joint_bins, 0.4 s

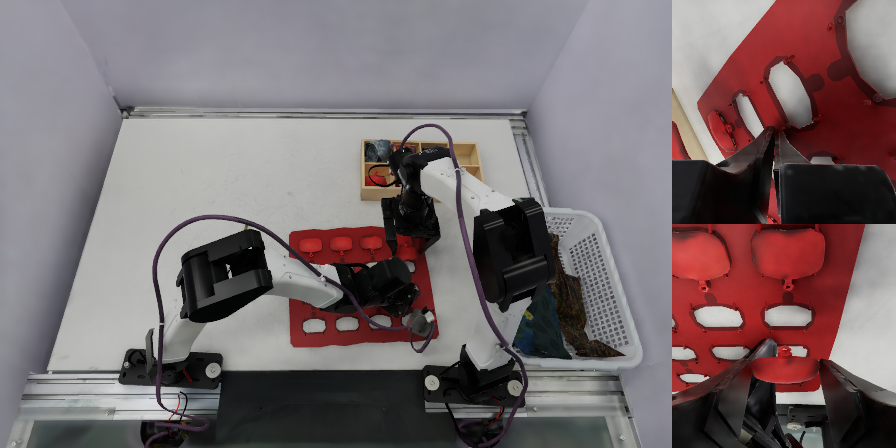R joints 23 106 79 -63 0 17, 275 -172 74, 0 1 -100, 12 -99 -1, 53. L joints -71 120 68 7 -7 60, 218 -157 17, 35 -62 -70, -65 38 -66, 0. Camera -184 -25 944, 51 1 -86, 5 -100 1

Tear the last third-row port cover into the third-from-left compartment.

128 128 128 129 128 128 126 128 128 128 128 128 128 0
